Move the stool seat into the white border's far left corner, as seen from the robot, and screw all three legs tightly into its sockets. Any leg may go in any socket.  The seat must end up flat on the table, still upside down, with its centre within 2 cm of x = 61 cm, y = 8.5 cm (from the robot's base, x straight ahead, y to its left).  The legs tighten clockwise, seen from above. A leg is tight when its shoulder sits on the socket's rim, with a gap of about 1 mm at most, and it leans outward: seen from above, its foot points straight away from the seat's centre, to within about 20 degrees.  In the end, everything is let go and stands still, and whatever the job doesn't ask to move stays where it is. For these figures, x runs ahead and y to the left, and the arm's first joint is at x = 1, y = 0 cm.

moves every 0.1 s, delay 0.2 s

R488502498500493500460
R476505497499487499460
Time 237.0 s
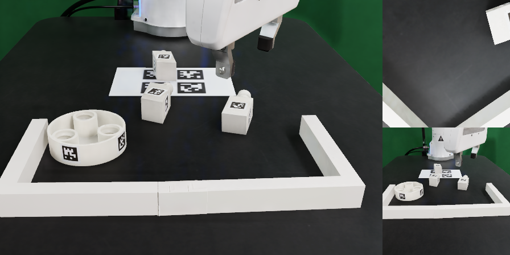C528 R513547379499600505555497583080e492424467

R453509494499478499460
R442512493498470498477
R437513492498468498490
R439514492498468498500
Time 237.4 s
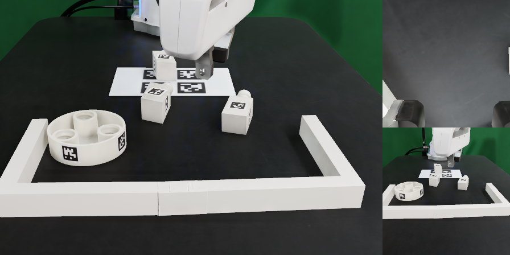C528 R500549377499600504532497595030e488424466

R444516492499470499500
R447518491499472499500
R465518494499481499500
R482517496499491499500
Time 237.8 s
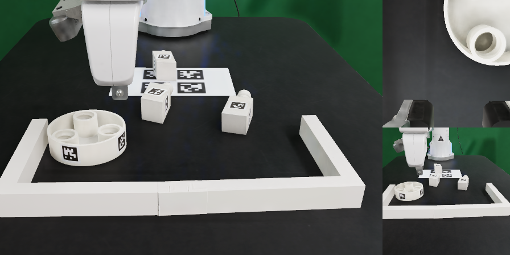C528 R475555374500600502486498599024e477428463

R499509498499496500500
R500502498
R499498499
hold
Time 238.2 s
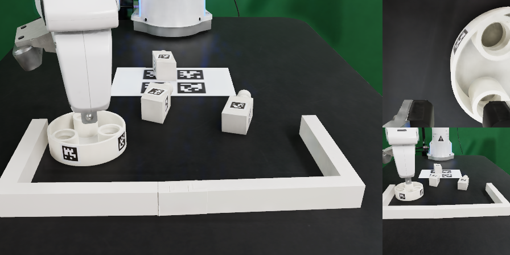C528 R468561373501600500473500596024e471432459

hold
hold
R499511500
R500522500
R500532498
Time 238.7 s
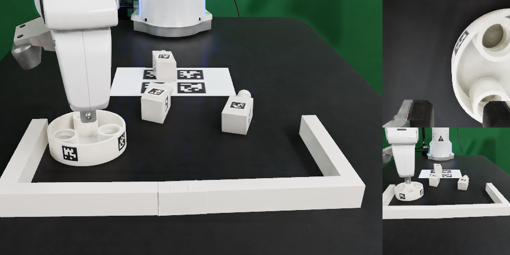C528 R467561373501600500473500596024e471433459

R500532497
R500521498
R500513499
R500505499500500500475
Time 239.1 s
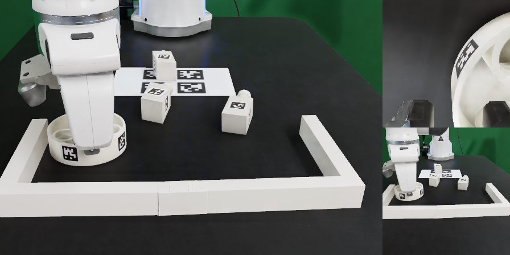C528 R467572373501600501472500596024e470439454

R500502498500500500475
R500501498500500500490
hold
hold
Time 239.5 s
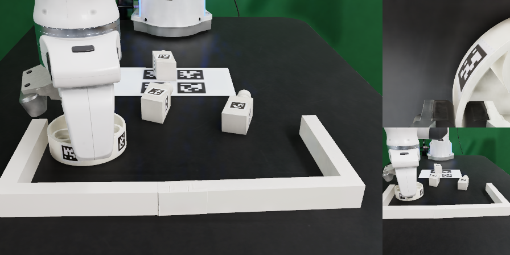C528 R467575373501600501472500596004e470441453

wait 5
R505497499500505500497
R510494499500509500497
R525494496500519501497
R536494495500529501497
R547497493500535501497
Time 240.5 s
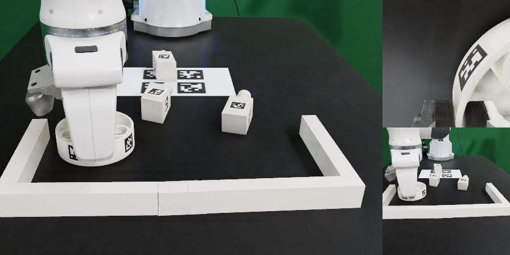C528 R469574372501600500479500598004e471441452

R549498492500538500497
R546498491500538500497
R546499491500537500497
R541499492500534501497
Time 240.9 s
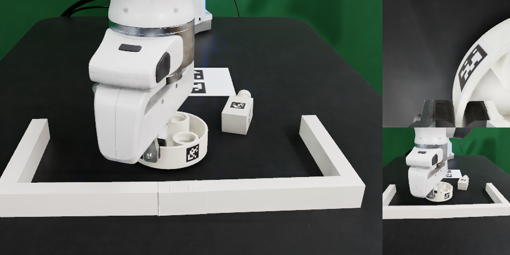C528 R490573369501600500535500594004e485440451

R537499493500530501497
R530500493500525500497
R526500493500521500497
R518502492500512500497
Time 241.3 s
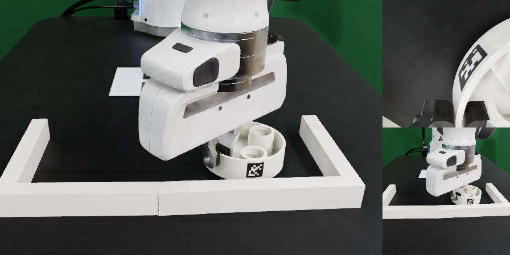C528 R507573367500600500575500566004e497443450

R513504491500504500497
R507504492
R505502494
R503502498
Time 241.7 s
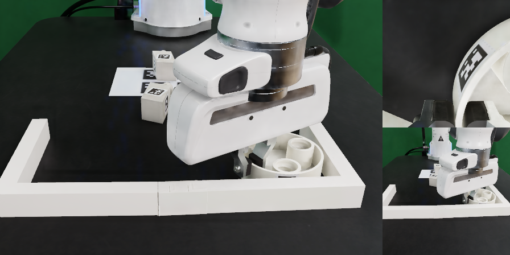C528 R515574364500600499584500555004e502446449

R502502499
R501502499
hold
hold
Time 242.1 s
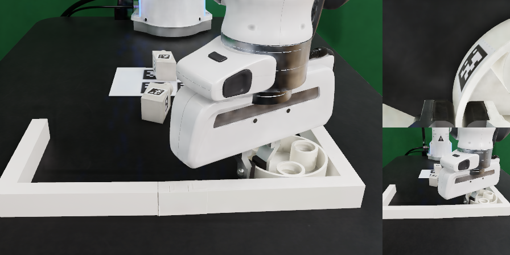C528 R516574363500600500584500555004e503446449

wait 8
R501501499500501500517
R501501499500501500517
R501501499500500500511
hold
R499498500
hold
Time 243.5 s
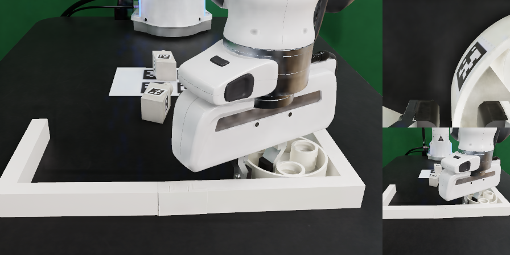C528 R516575362500600500584500554019e503447449

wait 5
R500490501
R500480501501501500500
R498476520514515498539
R496480538528529496539
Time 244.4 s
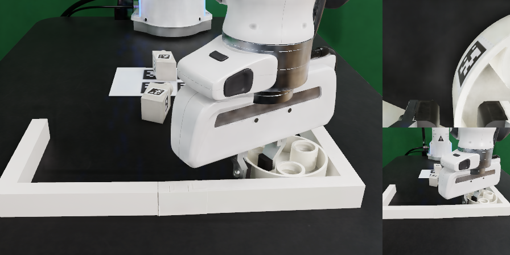C528 R516573362500600500584500554019e502446449

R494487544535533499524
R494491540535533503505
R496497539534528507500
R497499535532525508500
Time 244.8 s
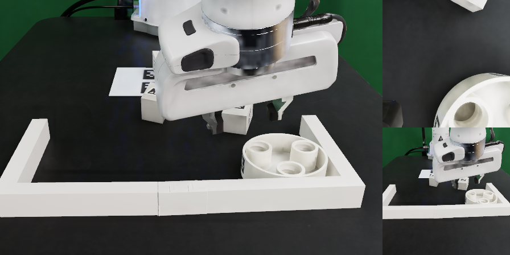C528 R514565378510592537598485512056e500442451

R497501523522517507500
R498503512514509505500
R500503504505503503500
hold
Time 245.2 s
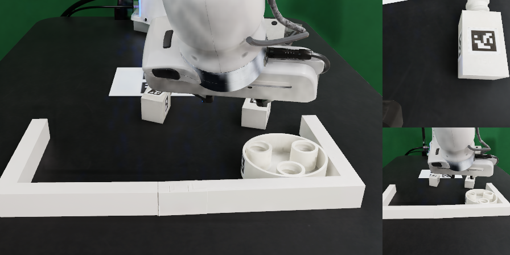C528 R512564392518573566597497477056e498447447

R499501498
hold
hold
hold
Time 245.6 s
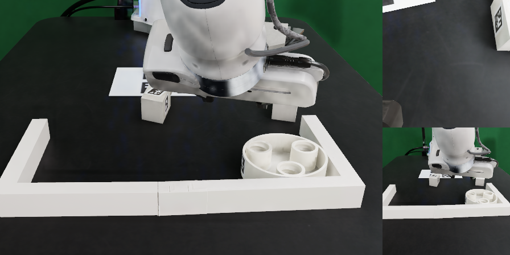C528 R512565392518571568597499476056e498449447

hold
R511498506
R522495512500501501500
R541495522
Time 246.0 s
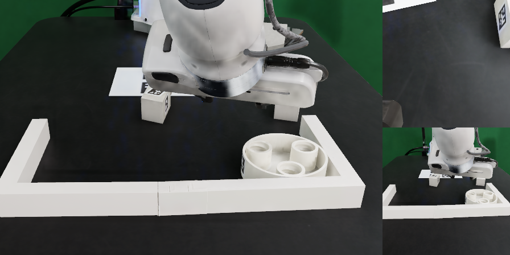C528 R512565393518571568597499475056e499448447

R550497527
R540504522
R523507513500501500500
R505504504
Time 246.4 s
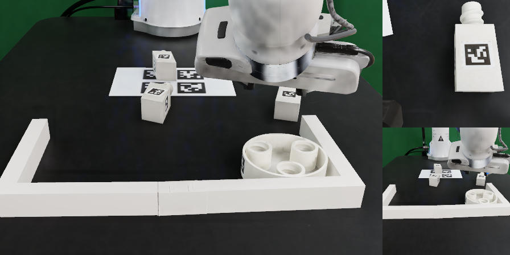C528 R529564401517571568597500475056e504444451

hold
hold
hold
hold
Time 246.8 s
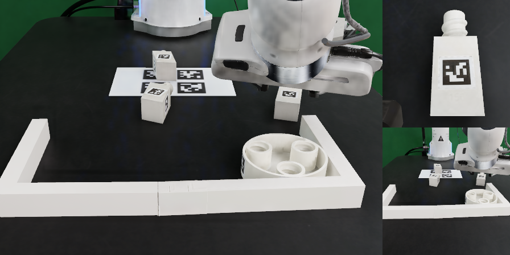C528 R532565404518571568597500474056e505444451

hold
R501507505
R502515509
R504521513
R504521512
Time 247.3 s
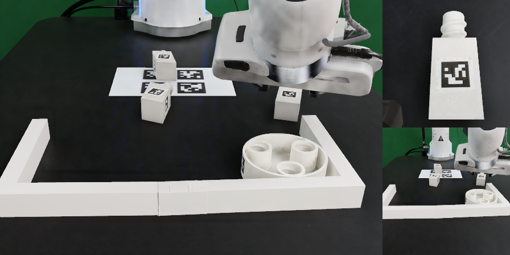C528 R533567405518571568597500474056e505444451

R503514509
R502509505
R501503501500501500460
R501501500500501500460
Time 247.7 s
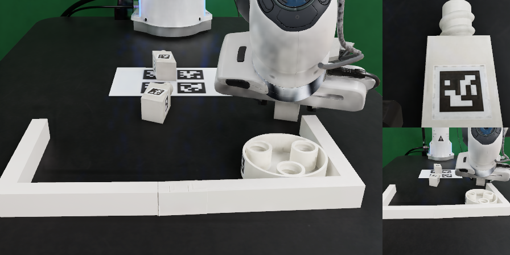C528 R534574409518571568597500474056e506446450

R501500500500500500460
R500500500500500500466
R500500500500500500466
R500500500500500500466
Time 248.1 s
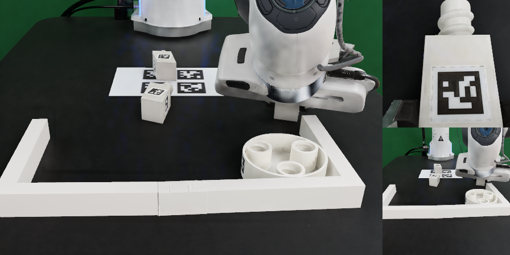C528 R534574409518571568596500473034e506446450

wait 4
R499489499499499497490
R498477497497497494490
R491468489488489479490
R485468482480481465490
R479479479475479460490
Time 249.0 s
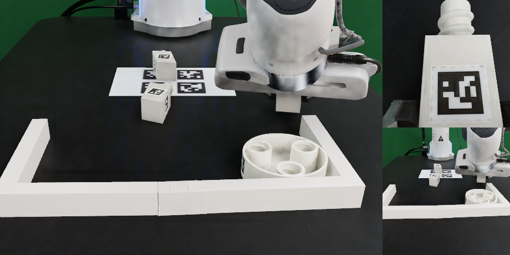C528 R534568408521573565597490479034e504442452

R482486481475480464490
R493494488483487478490
R492493488480486478490
R490492484475482473490
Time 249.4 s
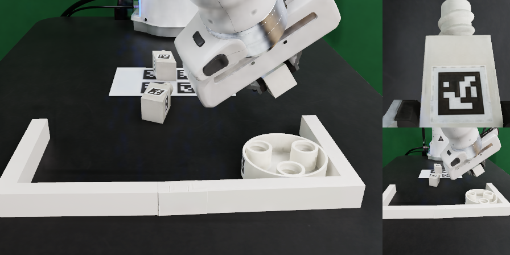C528 R526560399543575550580443517034e492435456

R488492486480488478490
R486493487479488480490
R499496491484490487490
R493495487480490483490
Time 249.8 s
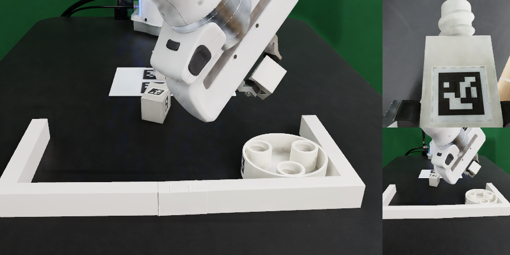C528 R522557393558572538551431551034e484433457

R492496492484490487490
R488494485478490483490
R495497491482491488490
R492495485477491484490
